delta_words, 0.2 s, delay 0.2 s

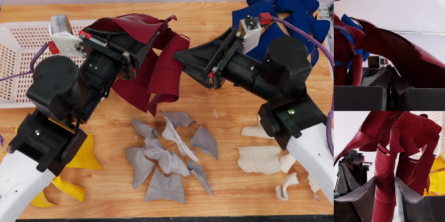R 30 499 255, -81 16 57, 16 99 -5, 29. L -34 432 273, 46 6 89, 4 -100 4, 0. Camera 823, 0 96 28, 100 0 0

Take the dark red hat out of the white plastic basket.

R right 4 down 10 away 2 tipnear 2 cw 1 tipright 1 close 29 L left 33 down 15 near 80 tipnear 1 ccw 1 tipleft 1
